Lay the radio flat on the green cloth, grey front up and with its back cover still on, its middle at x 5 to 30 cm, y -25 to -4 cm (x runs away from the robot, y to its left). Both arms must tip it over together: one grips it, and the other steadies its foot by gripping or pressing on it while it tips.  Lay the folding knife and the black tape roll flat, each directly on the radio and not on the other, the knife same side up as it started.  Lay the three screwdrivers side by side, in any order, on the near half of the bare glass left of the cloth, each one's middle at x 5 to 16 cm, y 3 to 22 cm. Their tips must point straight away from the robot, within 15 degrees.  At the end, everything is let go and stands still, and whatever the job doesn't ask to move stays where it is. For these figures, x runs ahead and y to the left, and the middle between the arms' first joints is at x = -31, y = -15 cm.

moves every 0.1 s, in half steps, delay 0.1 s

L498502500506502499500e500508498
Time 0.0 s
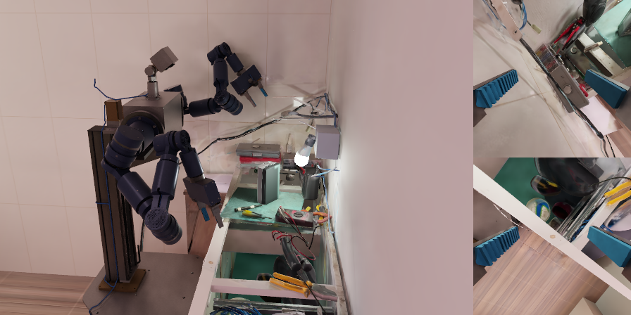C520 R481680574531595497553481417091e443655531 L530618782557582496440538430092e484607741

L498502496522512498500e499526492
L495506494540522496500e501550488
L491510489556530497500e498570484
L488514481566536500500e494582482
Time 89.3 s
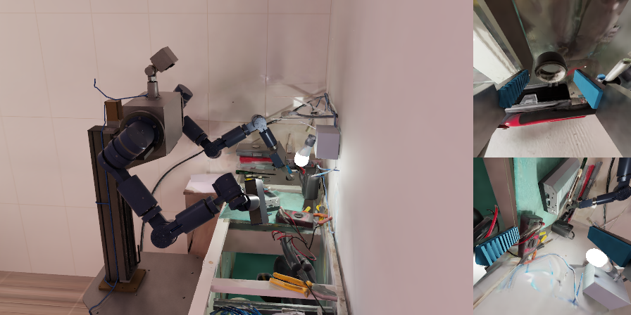C520 R530682623537539584485413547092e440682557 L567707748551586496516495599061e468675754

L500506500
L500506500
L502504500
L502504500
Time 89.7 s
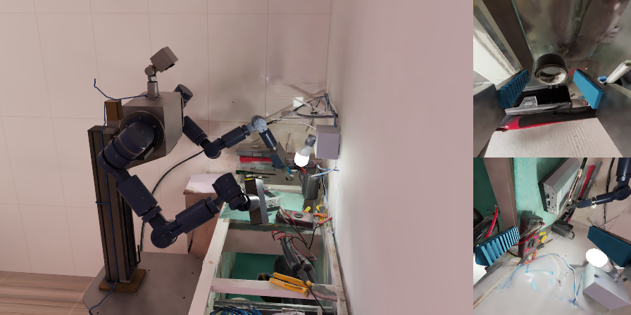C520 R530682623537539584485413547092e440682557 L567708748550586496516495599061e468675754

L500504500
hold
hold
hold
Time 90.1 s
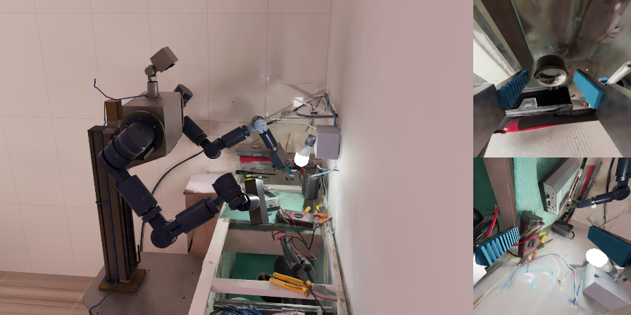C520 R530682623537539584485413547092e440682557 L567709748550586496516495599061e468675755

hold
L500500500500500500460
L500500500500500500460
L500502500500500500460
L500500500500500500460
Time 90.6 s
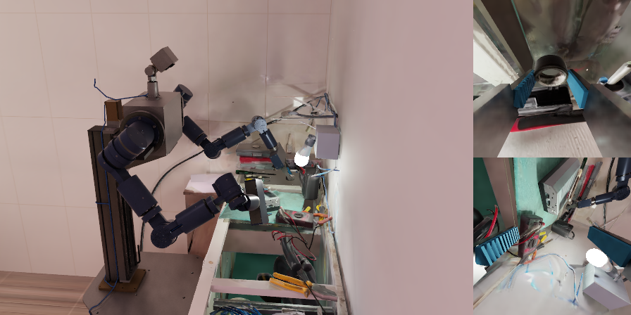C520 R530682623537539584485413547092e440682557 L567709748551586496516495599042e468675755

L500500500500500500460
L500500500500500500460
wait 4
L498490502
L498480502
L496478500
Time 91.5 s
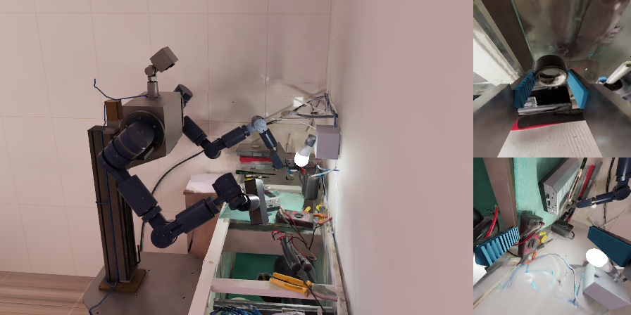C520 R530682623537539584485413547092e440682557 L567708748551586496516495599042e468675754

L496476500
L496476500
L498476500
L498478500
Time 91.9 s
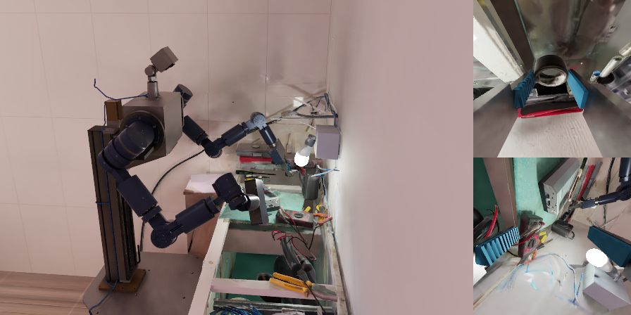C520 R530682623537539584485413547092e440682557 L566703748550586496515496599042e469674754

L496476500
L496476500
L496476500
L496478500
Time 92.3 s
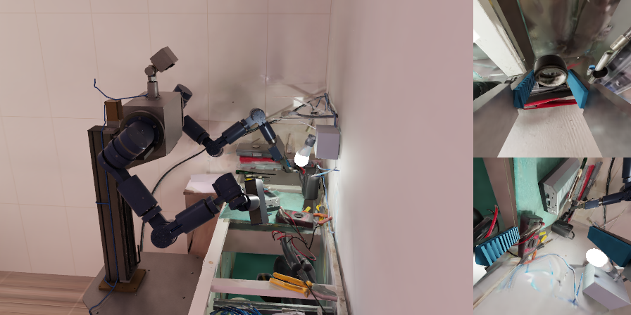C520 R530682623537539584485413547092e440682557 L565698748550586496515496599042e471672753

L496478500
L498486500
L500496500
hold
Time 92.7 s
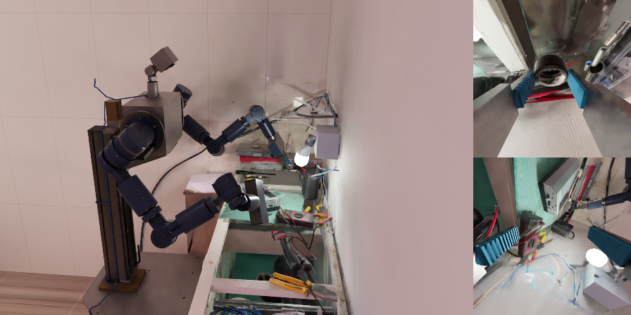C520 R530682623537539584485413547092e440682557 L565694748551586496515496599042e472670753

hold
L500494456498512500490e501494492
L486480341496544498490e499480472
L449466226496576496490e493468448
L396462177498592498490e488460437
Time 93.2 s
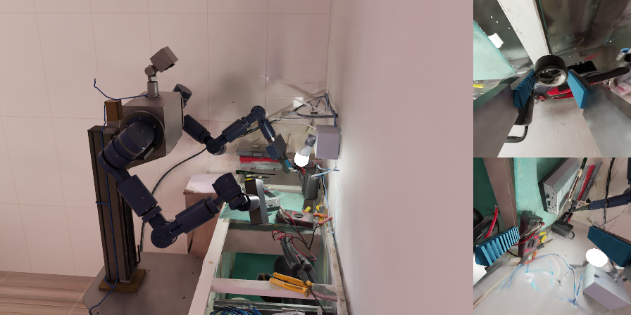C520 R530682623537539584485413547092e440682557 L559691716547586479546497589042e471667747

L356472201502592500490e486458439
L353488273504576500490e483466451
L399498371504546500490e487480469
L461498454502516500490e495492488
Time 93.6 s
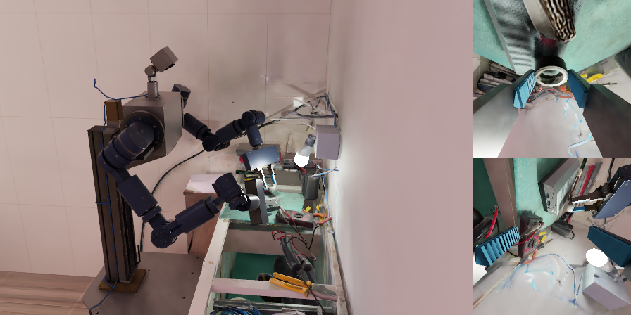C520 R530682623537539584485413547092e440682557 L534688668529587459584497554042e469660737

L493498493
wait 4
L500506500
L500508500
L500508500
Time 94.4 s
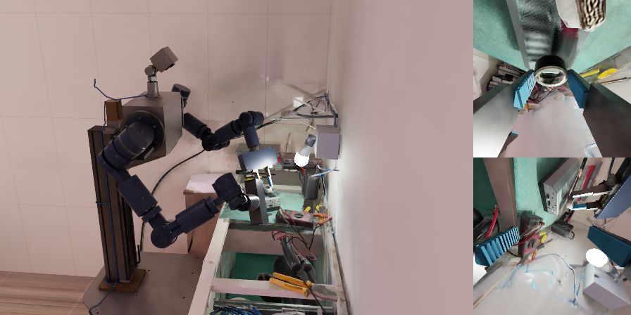C520 R530682623537539584485413547092e440682557 L531688665528587459586495550042e468659736

L500508500e514508517
L500508500e518506520
L502506502
L502504502
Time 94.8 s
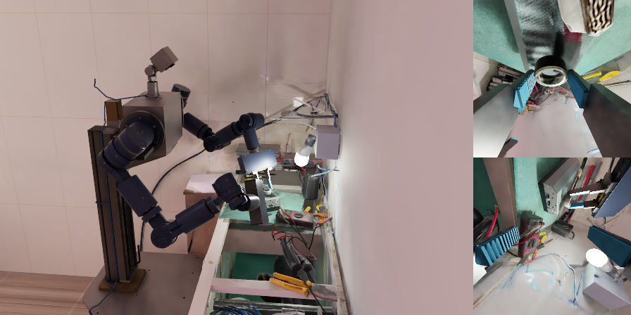C520 R530682623537539584485413547092e440682557 L531690665528587459587496550042e470661738

L500504500
L500504500
L500506500e512504515
L500506500e514504517
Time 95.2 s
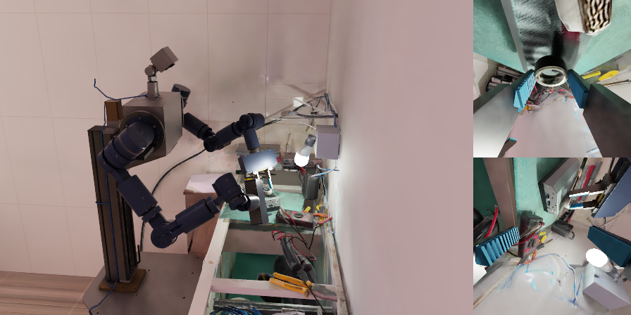C520 R530682623537539584485413547092e440682557 L531691665528587459586496550042e470661739

L502504500
L500504500
L500504500
L500506500
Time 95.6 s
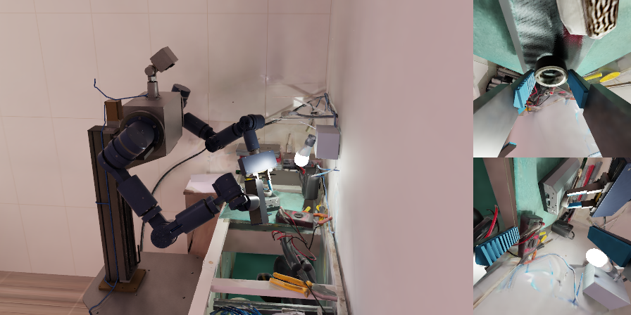C520 R530682623537539584485413547092e440682557 L531692665528587459586495550042e472662741

L500504500e511502513
L500504500e513502515
L500504500
hold
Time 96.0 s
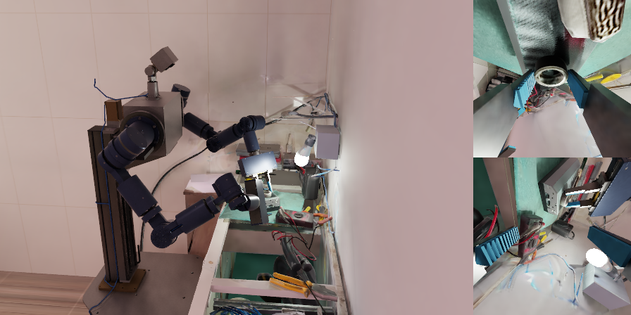C520 R530682623537539584485413547092e440682557 L531693665528587459587496550042e473662743

hold
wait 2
L500500500498500500514
L500500500500500500511
L500500500500500500506
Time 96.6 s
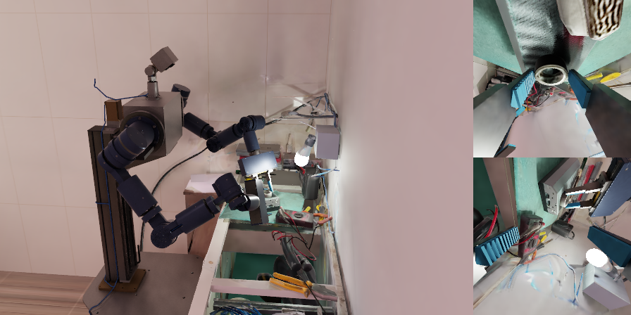C520 R530682623537539584485413547092e440682557 L531693665528587459586496550055e473662743

hold
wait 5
L500490500
L500480500
L500478500
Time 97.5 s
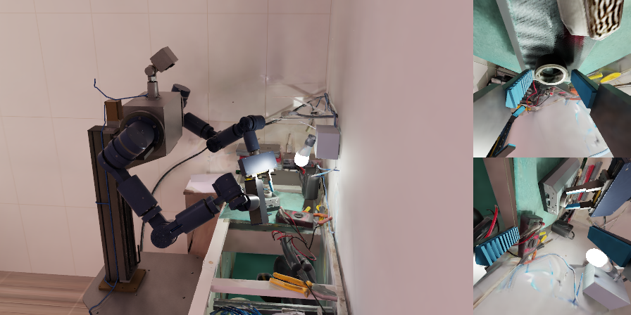C520 R530682623537539584485413547092e440682557 L532692665528586458586496550053e473662743

L500478500
L500476500
L500476500e519482506
L500488500e517488508
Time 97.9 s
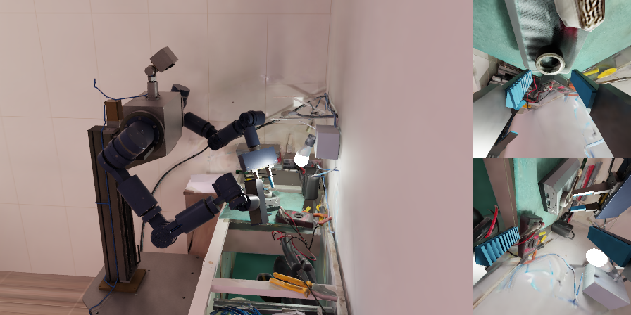C520 R530682623537539584485413547092e440682557 L531686664528586458586496550053e475659742

hold
hold
hold
L510500525506498501500e511492505
L537502589521488506500e530480523
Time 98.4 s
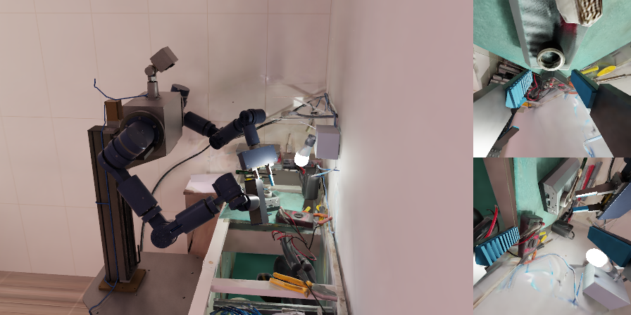C520 R530682623537539584485413547092e440682557 L532686666528587459586496550053e478657744

L555496655533478511500e550464539
L554480688538474514500e557456551
L539470671532474515500e551456547
L521472612519482510500e531470533
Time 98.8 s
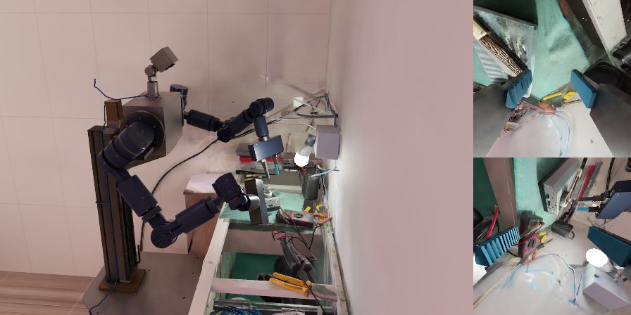C520 R530682623537539584485413547092e440682557 L541684698524596485578490562053e486651751

L508488543506492503500e511488513
L503498506
hold
hold
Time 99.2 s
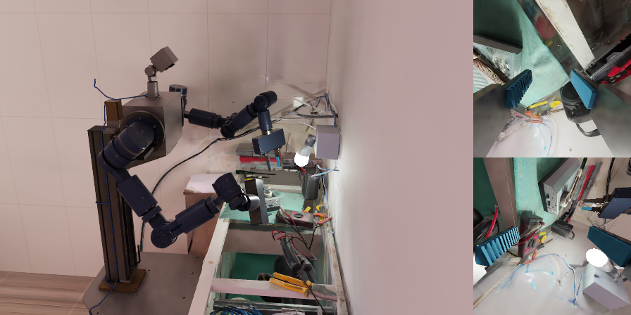C520 R530682623537539584485413547092e440682557 L543681708522597492575489566053e490648755

hold
hold
hold
hold
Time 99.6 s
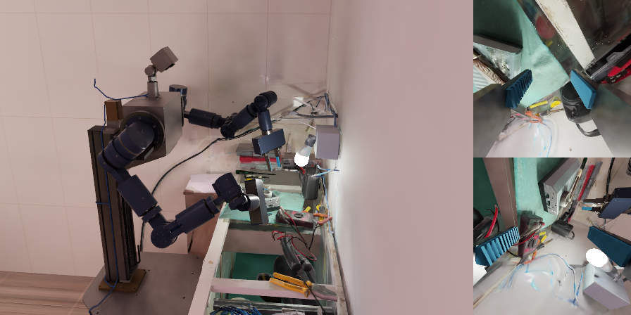C520 R530682623537539584485413547092e440682557 L543681708522597492575489566053e490648755

hold
hold
hold
hold
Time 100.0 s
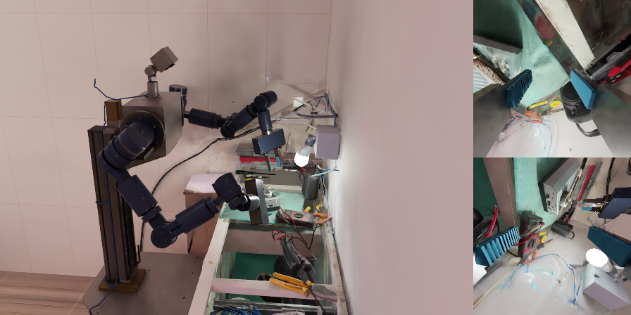C520 R530682623537539584485413547092e440682557 L543681708522597492575489566053e490648755

hold
hold
hold
hold
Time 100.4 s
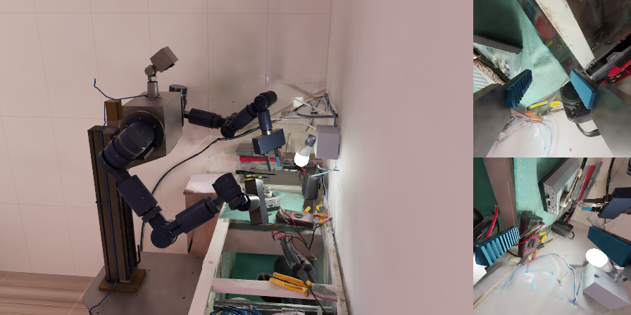C520 R530682623537539584485413547092e440682557 L543681708522597492575489566053e490648755

done
